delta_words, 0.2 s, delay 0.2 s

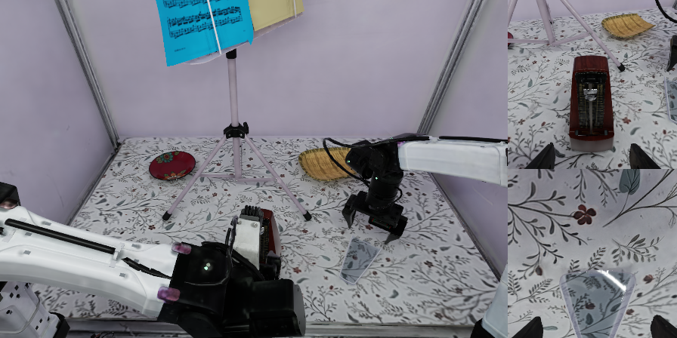R 275 589 453, 1 100 -3, 82 -3 -57, 83. L -7 466 310, 20 48 85, 97 -1 -23, 59. Camera 653, -1 65 76, 100 1 0

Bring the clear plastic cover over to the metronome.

R left 17 down 26 near 29 cw 2 open 1 L right 0 open 1
